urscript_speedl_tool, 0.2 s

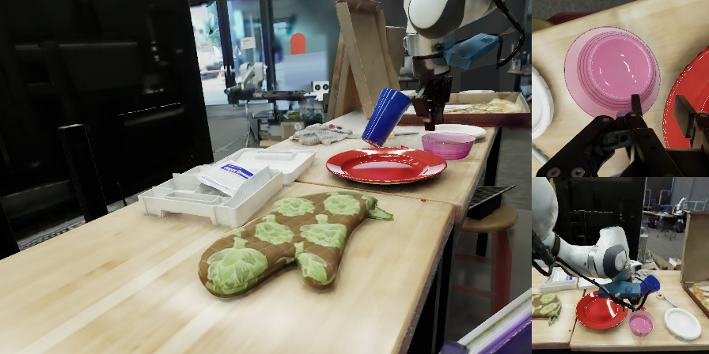R 380 175 794, 19 97 15, -75 24 -61, 36. Camera 270, -3 32 95, 100 9 0

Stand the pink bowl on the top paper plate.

speedl(in_tool([-0.001, -0.001, 0.000, 0.00, 0.00, 0.00]), a=5)
rq_move(150)
